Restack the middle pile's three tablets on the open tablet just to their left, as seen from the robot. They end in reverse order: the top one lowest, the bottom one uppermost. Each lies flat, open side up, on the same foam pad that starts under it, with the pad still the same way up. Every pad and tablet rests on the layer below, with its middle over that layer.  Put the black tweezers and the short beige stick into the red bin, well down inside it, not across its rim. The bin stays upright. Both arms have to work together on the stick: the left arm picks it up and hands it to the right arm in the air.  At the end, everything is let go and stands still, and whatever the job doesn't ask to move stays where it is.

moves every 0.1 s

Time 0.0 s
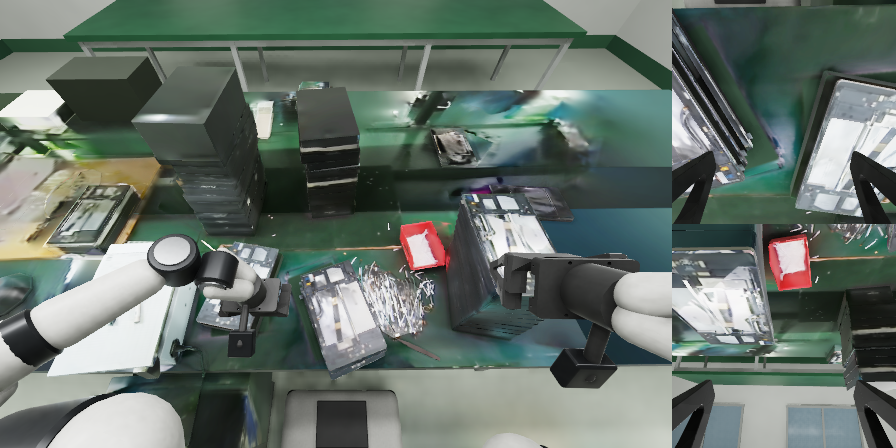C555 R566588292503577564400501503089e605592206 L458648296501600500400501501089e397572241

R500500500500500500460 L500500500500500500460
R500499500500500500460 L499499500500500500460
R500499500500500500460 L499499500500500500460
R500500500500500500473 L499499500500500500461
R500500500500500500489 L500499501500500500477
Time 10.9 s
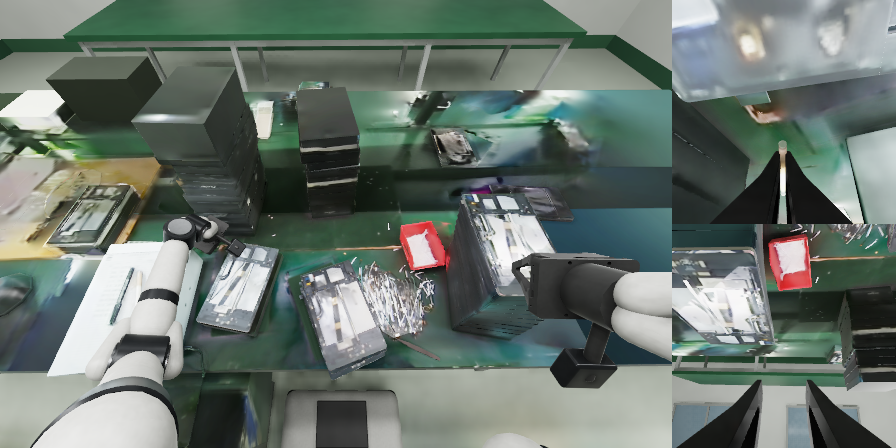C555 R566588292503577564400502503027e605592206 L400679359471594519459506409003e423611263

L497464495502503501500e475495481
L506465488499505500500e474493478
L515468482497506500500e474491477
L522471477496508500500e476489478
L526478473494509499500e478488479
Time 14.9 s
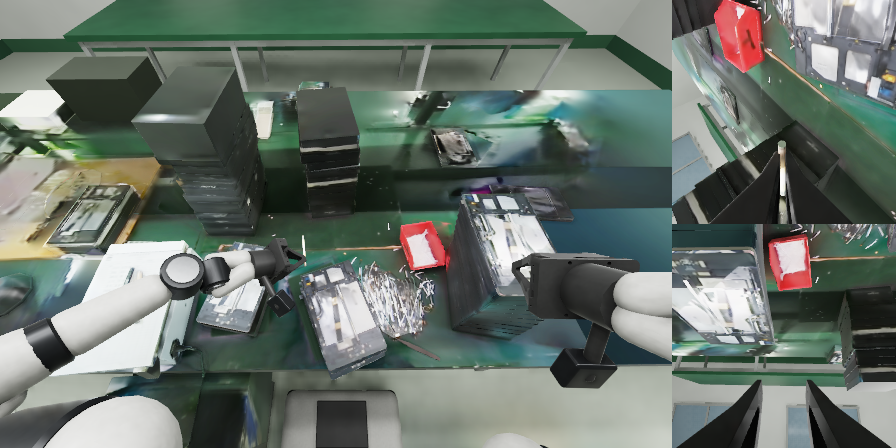C555 R566588292503577564400502503027e605592206 L480639323567561543436576490003e398574242

L500496502
L499497503
L500497503
L500497503
L500497503
L500498502
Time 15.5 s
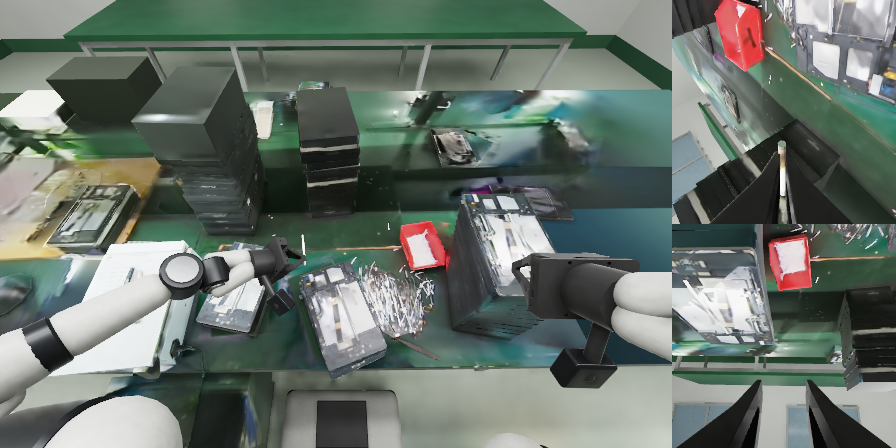C555 R566588292503577564400502503027e605592206 L480639324567561543436577491003e398574242

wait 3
Re500500500
R502500502500501501500e500501500
R503499504500501503500e500502501
R505498507500502505500e501502502
R508496510501503506500e501503503
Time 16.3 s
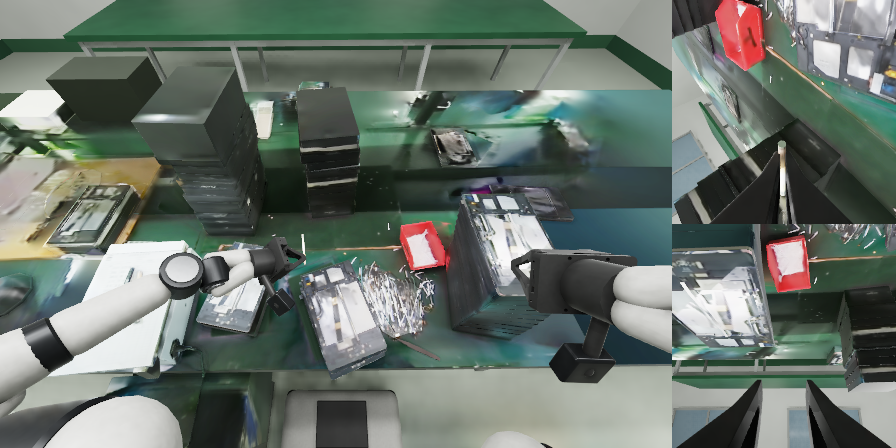C555 R567589293501578563400498504027e606592207 L480639324567561543436577491003e398574242

R510496512501504507500e501504504
R511496513501504509500e501505505
R511494515502505510500e501505506
R513494517502505511500e501506507
R513495519501505512500e501506509
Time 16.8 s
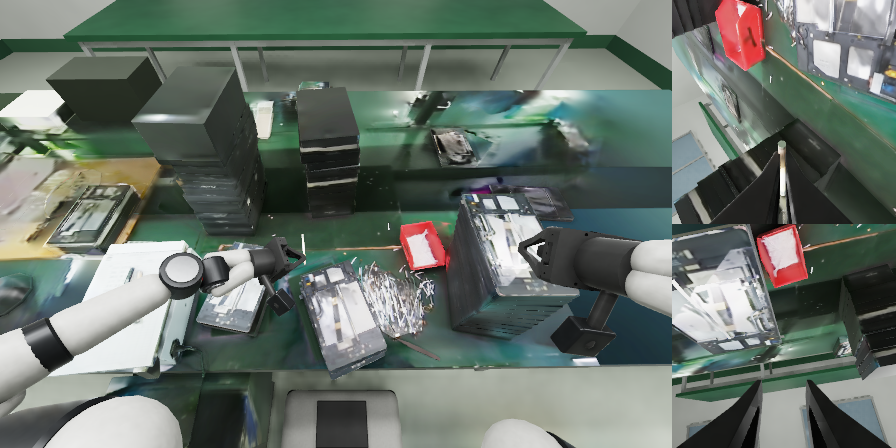C555 R572589300494578563402483511027e606595210 L480639324567561543436577491003e398574242

R513495520501505513500e501506510
R512495522502505513500e501507511
R512496523502505514500e501507512
R511497525501504515500e500507513
R509497526501504515500e500507515
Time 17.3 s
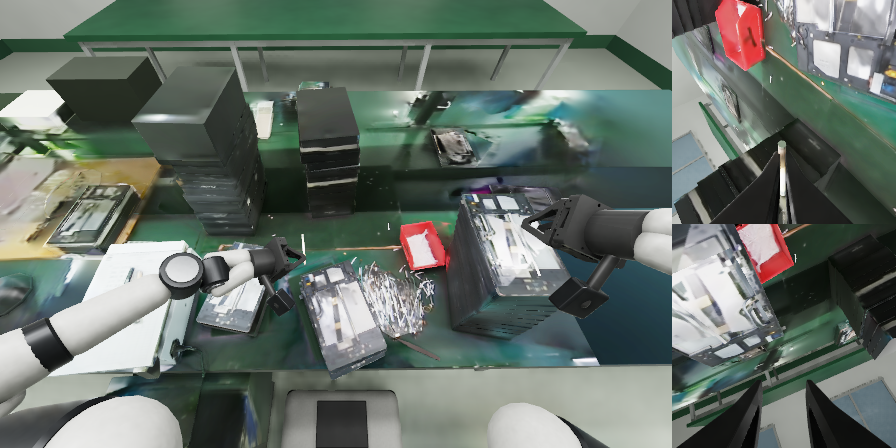C555 R577590312481575563410462519027e607598216 L480639324567561543436577491003e398574242

R507497528501504515500e500507517
R503498529502503516500e499507518
R500499530501502516500e498507519
R495500530501501515500e498506521
R491500532501500515500e497505523
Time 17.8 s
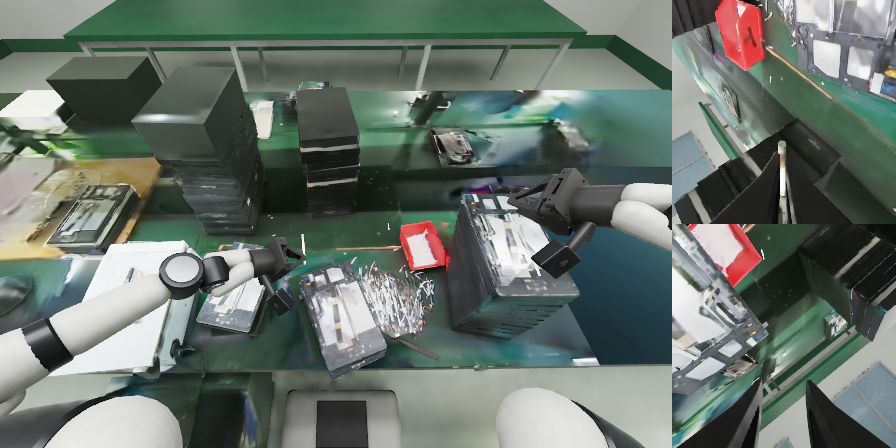C555 R577593326464569562423440523027e606601225 L480639324567561543436577491003e398574242

R486501532500499515500e496504525
R481502532499499514500e495502526
R474500531500498512500e495500526
R469500530499496511500e494499527
R464501528499495510500e492497529
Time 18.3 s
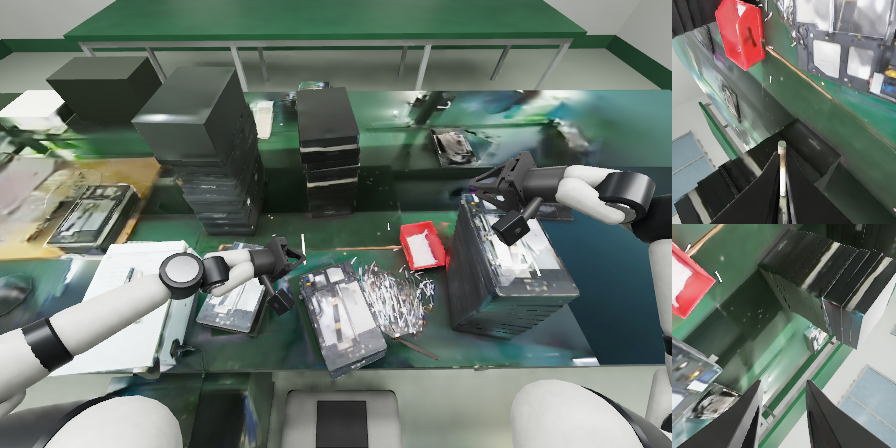C555 R564598341447563557436427523027e604601237 L480639324567561543436577491003e398574242

R459501527499495509500e491496528
R453501523499494508500e491494528
R450502520499493506500e490492528
R448501516499493504500e489490527
R446502512499492502500e488488526
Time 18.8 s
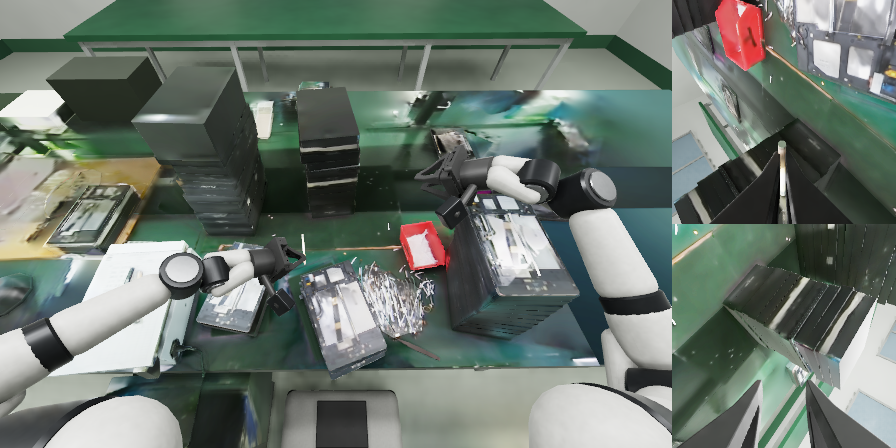C555 R540603350435561546441422520027e599598250 L480639324567561543436577491003e398574242

R444503507499491501500e488487525
R444505503500491500500e487486524
R446506500500492499500e487485522
R448508496500492497500e487484521
R452509493501491496500e486484519
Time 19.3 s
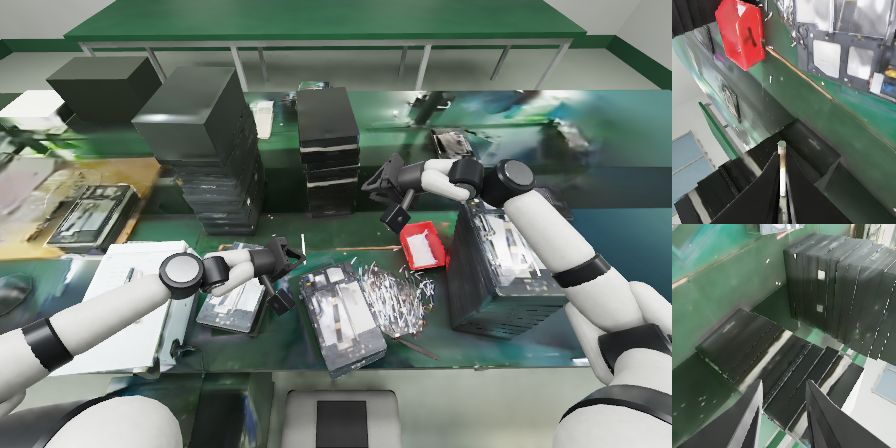C555 R513610348431565533435425513027e593591261 L480639324567561543436577491003e398574242

R455510490502491496500e486484518
R459512489502492495500e487483516
R463514486501492494500e487483514
R468513486502492494500e487484513
R473513487503492494500e488485511
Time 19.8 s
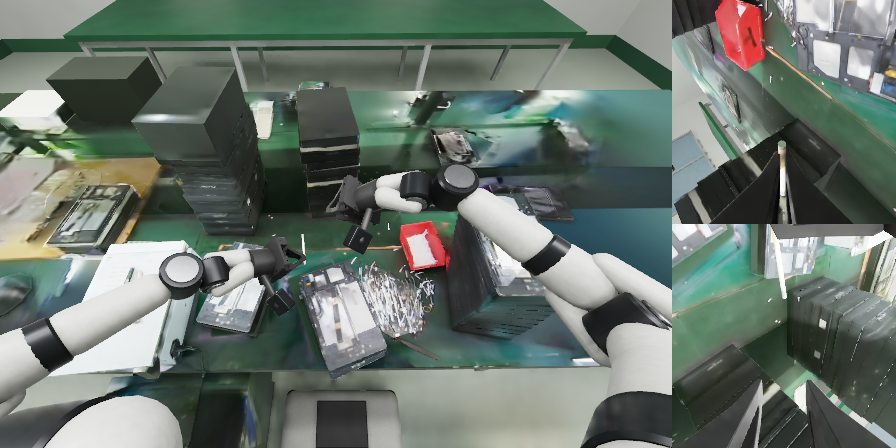C555 R495620340435572523426432502027e588584268 L480639324567561543436577491003e398574242

R477514487503493494500e489485510
R481513488502494494500e490486508
R485512489502495495500e491488507
R488510492503495495500e492489506
R491510493503496496500e493491505
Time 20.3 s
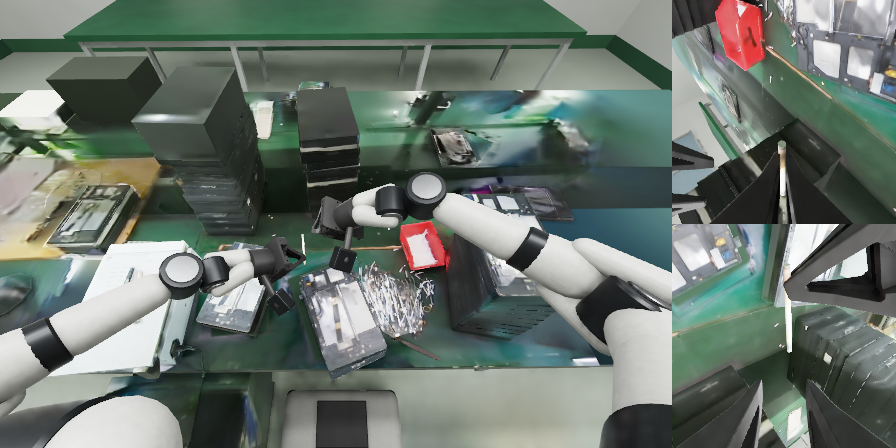C555 R487628334440578519420441493027e584578271 L480639324567561543436577491003e398574242

R493507495502497497500e494493504
R495504496501498498500e496495503
R497501499e497497502
R497500501e498498501
R498500502
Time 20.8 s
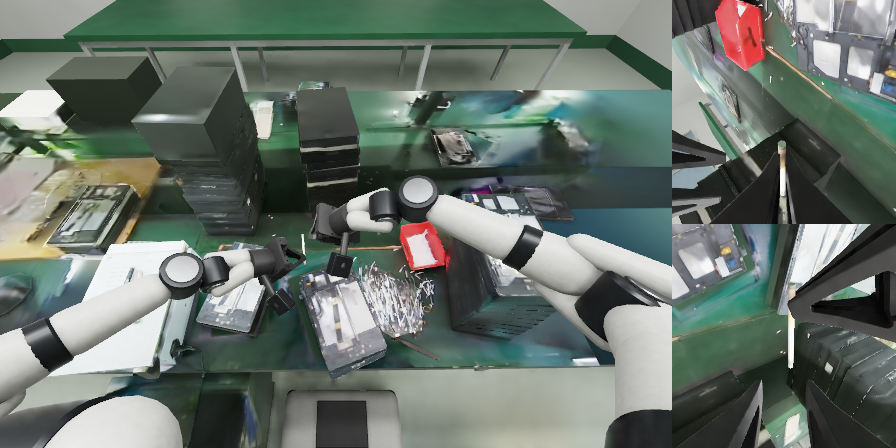C555 R486630332442580518418443491027e582576272 L480639324567561543436577491003e398574242

R498499501
R499499501
R499499501
hold
hold
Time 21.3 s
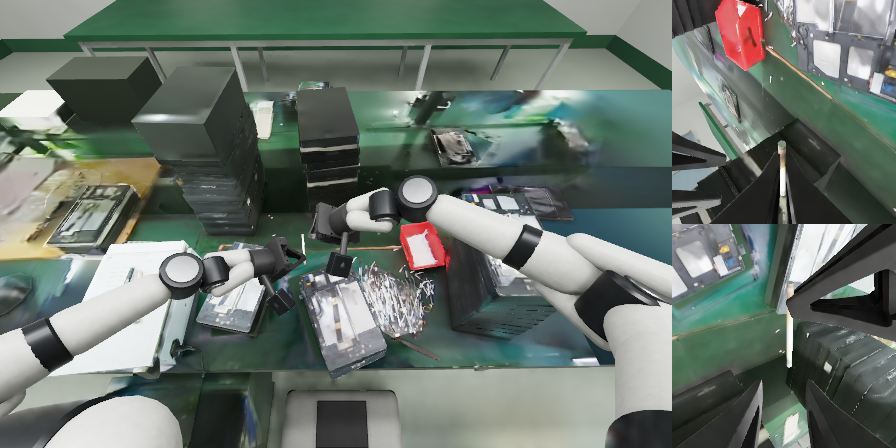C555 R486630332442579518419443490027e581577272 L480639324567561543436577491003e398574242

R491510503e492508505
R476529508e478522512
R469534506e473528513
R478523497e484519507
R491505497
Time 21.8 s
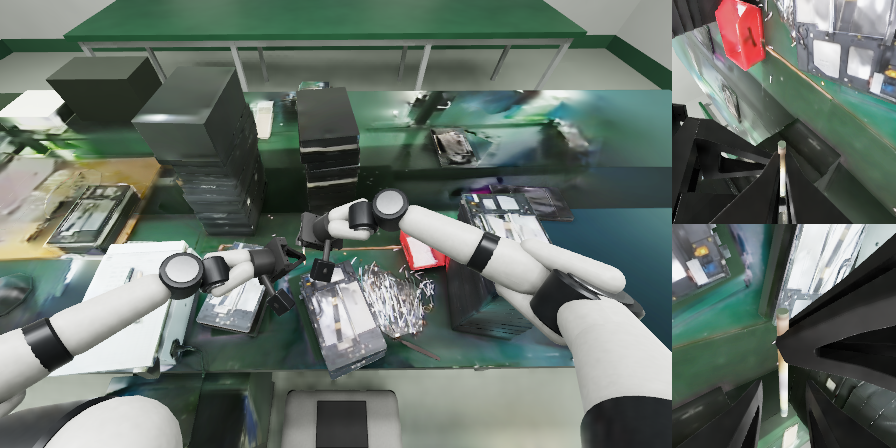C555 R477640334442580518419443490027e574584276 L480639324567561543436577491003e398574242

R499498500
R501499501
R501498501
hold
hold
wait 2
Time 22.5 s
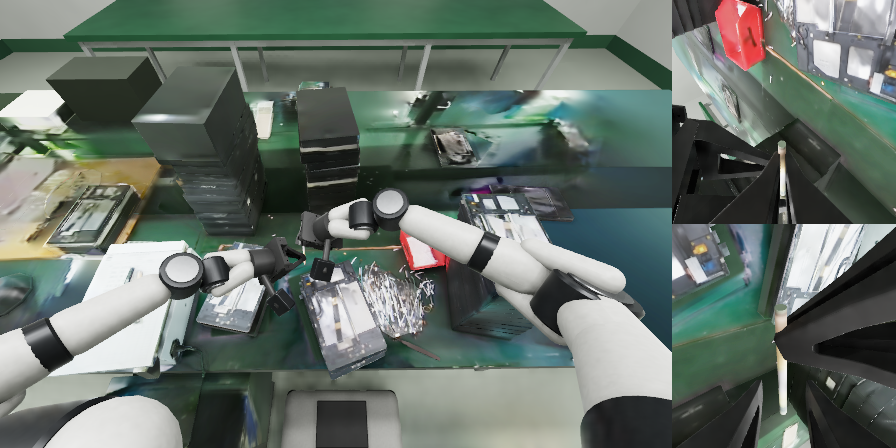C555 R477639335442579518419443490027e575584276 L480639324567561543436577491003e398574242

hold
R500501500500500500478
R500501500500500500478
R499500500500500500489
hold
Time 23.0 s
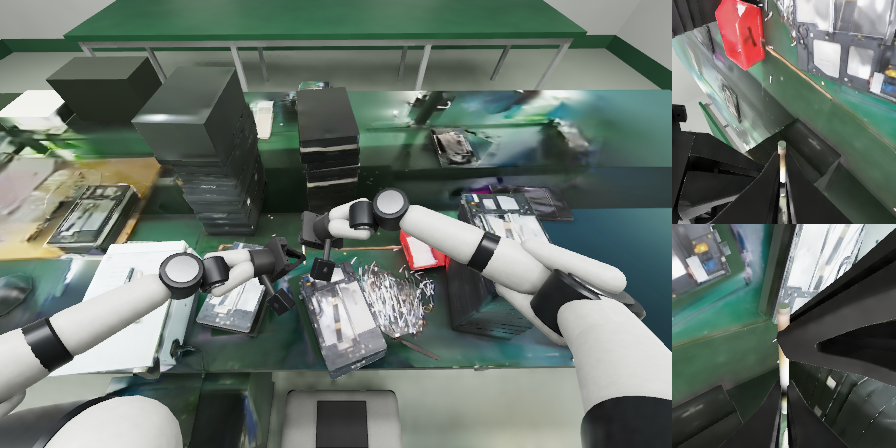C555 R477639335442579518418443490003e575584276 L480638324567561543436577491003e398574242

hold
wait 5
L500499499500500500540
L499498498500500500540
L495492494500500499540
L489487491500500500540
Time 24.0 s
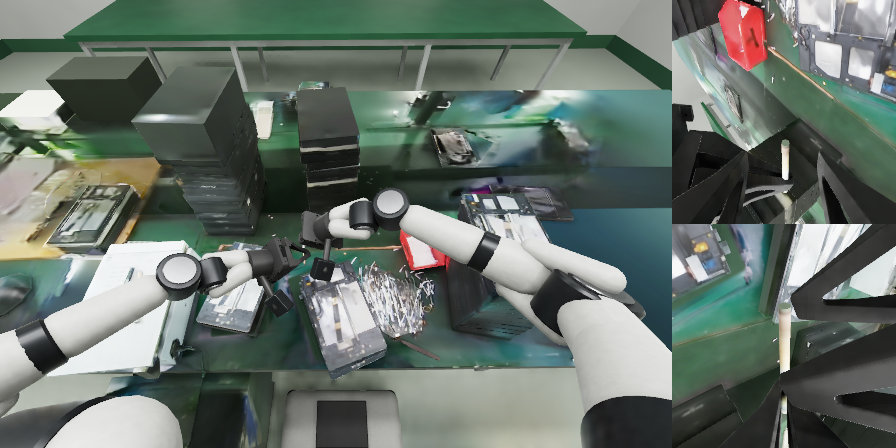C555 R477639335442579519418443490003e575584276 L479637323567560544437577492053e398571240

L480477484500500500540
L475469477500500500525
L481480483499499501510
L490493495
hold
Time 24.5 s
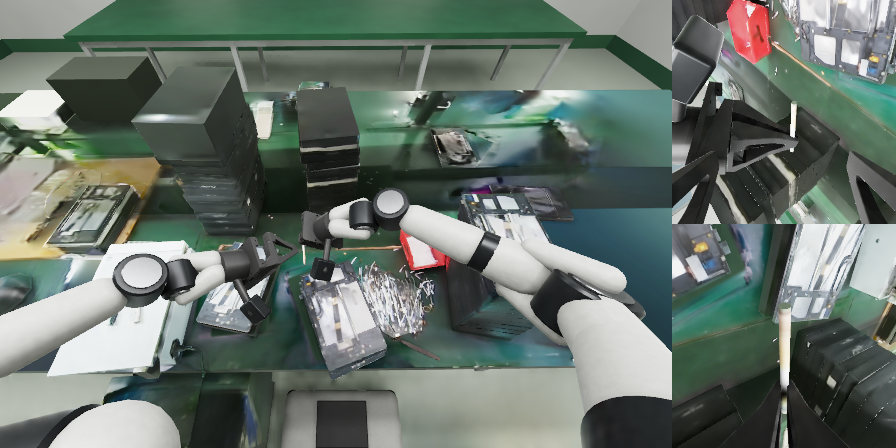C555 R477639335442579519418443490003e575584276 L471627317566560545436576492085e397558233

hold
hold
L501501499
hold
hold
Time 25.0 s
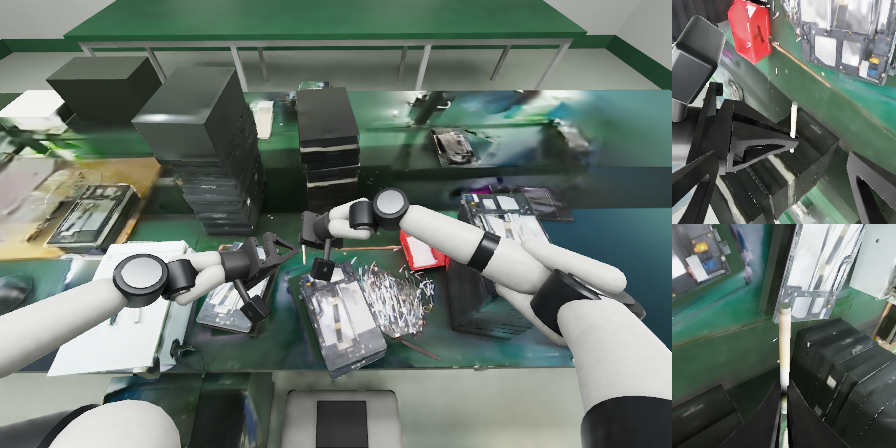C555 R477639335442579519418443490003e575584276 L471627317567560544436577492085e397558233

R505503503501499498500e501500500
R519510511504499494500e502501499
R539521523507499487500e504502498
R559530531508500481500e505504497
R581539535508501474500e507505496
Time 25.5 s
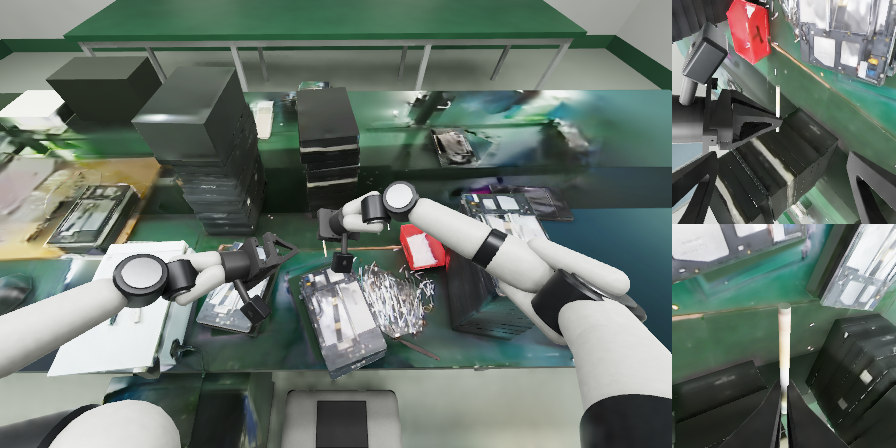C555 R493646344458587526409461482003e576584275 L471628317566560544436577491085e397558233

R596542533507502470500e508505495
R606540528505502468500e508505495
R611535521502503468500e508505495
R609528514500504469500e507505495
R596521505498504473500e506505496
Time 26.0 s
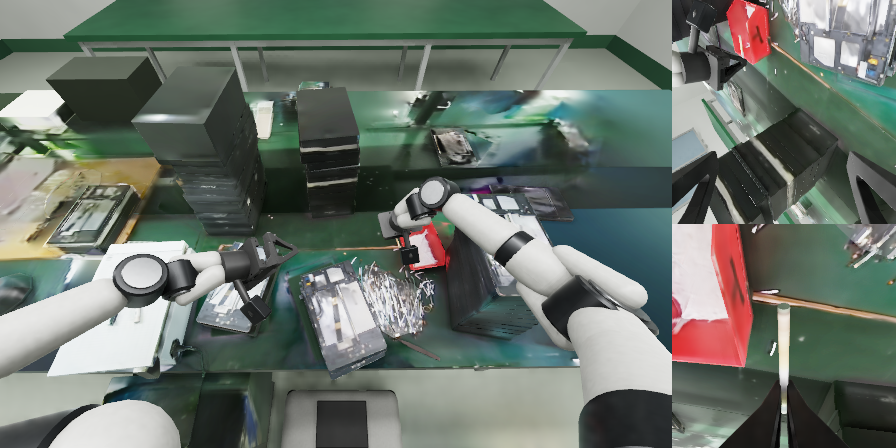C555 R544662356509594533402514485003e579586273 L471628317566560544436577491085e397558233

R574514499497503479500e504504497
R547508497498502487500e503502498
R520504498499501494500e501501499
R506502498
R503502499
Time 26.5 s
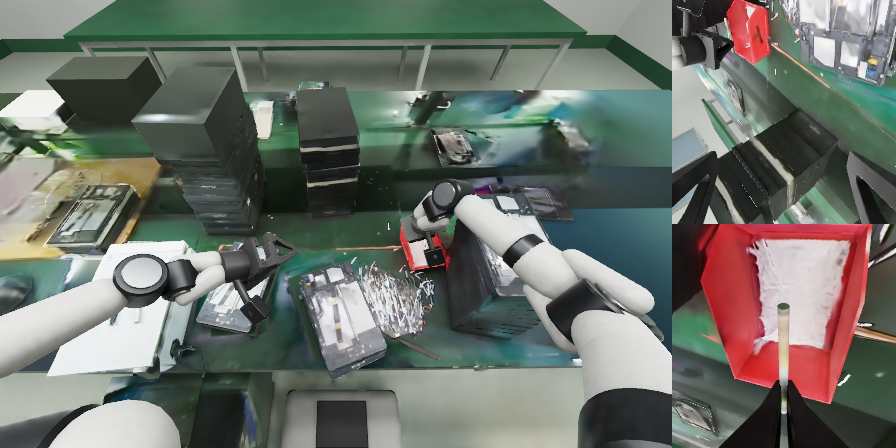C555 R560664356524592531405529487003e580587273 L471628317566560544436577491085e397558233

R503502499
R503502499
R503502498
R502502499
hold
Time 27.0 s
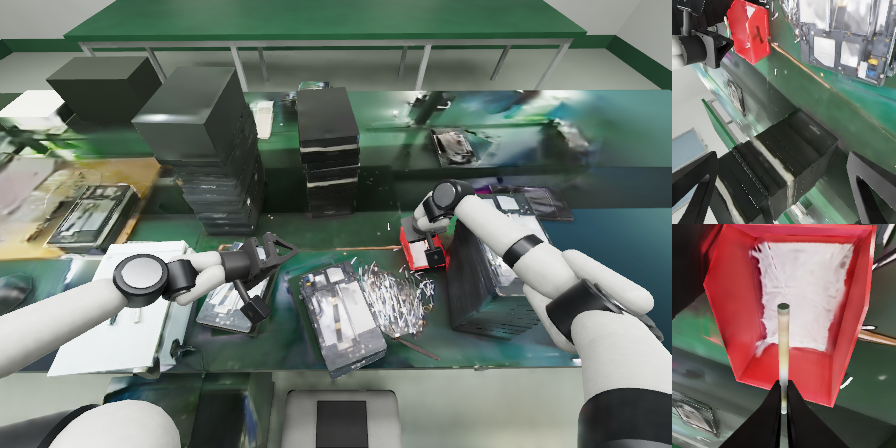C555 R561664356525592530405530487003e580587273 L471628317566560544436577491085e397558233

hold
hold
hold
R501503502e498502501
R504511506e493507504
R504522509e486513506
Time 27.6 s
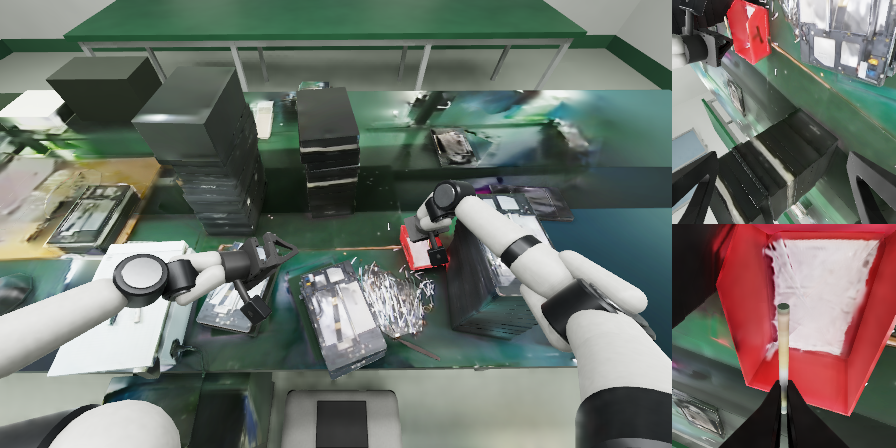C555 R564667358527591531406532488003e579589273 L471628317566560544436577491085e397558233

R501532506498499502500e481517507
R499535502497498502500e480518507
R497531499496498502500e481516506
R494520498497499502500e487510504
R492508499e494504502
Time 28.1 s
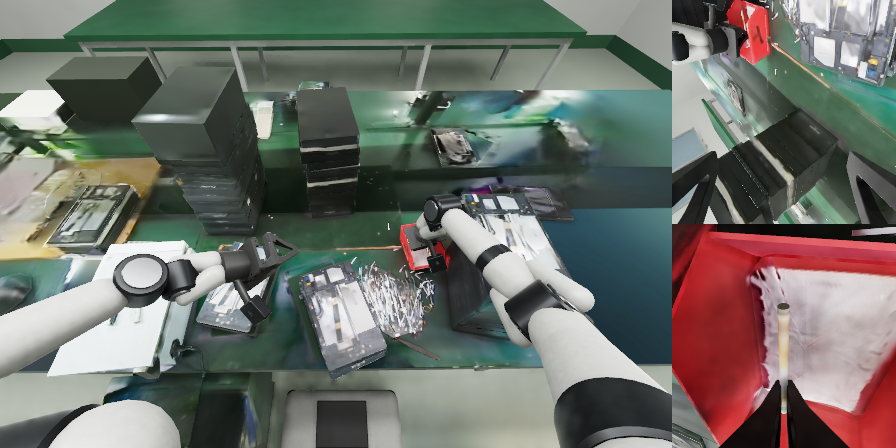C555 R567680358526593527406531485003e571595276 L471628317566560544436577491085e397558233

R493501501
R496499502
R497499501
R496499501
R496498502
R497499501
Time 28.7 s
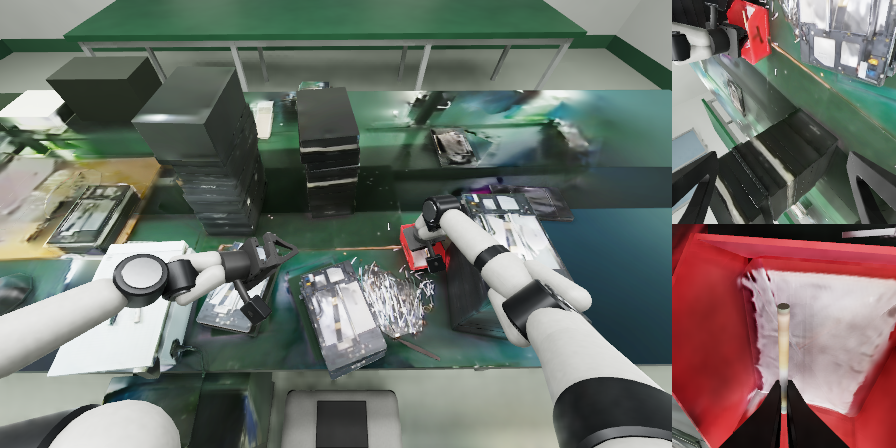C555 R566681358526593526406530485003e571596276 L471628317566560544436577491085e397558233

R497499501
hold
hold
R499500500500500500524
R499500500500500500524
R500500500500500500515
